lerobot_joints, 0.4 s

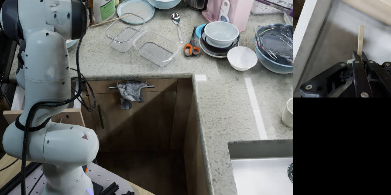R joints 20 31 21 -136 -39 155 21, 318 315 -82, -3 -13 -99, -82 57 -5, 6. Camera -286 -434 1137, 53 27 -81, 45 -89 0
{"j1.pos": 20.0, "j2.pos": 31.2, "j3.pos": 20.6, "j4.pos": -135.9, "j5.pos": -38.8, "j6.pos": 155.4, "j7.pos": 21.2, "grip.pos": 7}

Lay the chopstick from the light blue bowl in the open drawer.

{"j1.pos": 21.5, "j2.pos": 34.2, "j3.pos": 16.8, "j4.pos": -137.3, "j5.pos": -42.8, "j6.pos": 164.5, "j7.pos": 25.8, "grip.pos": 0}
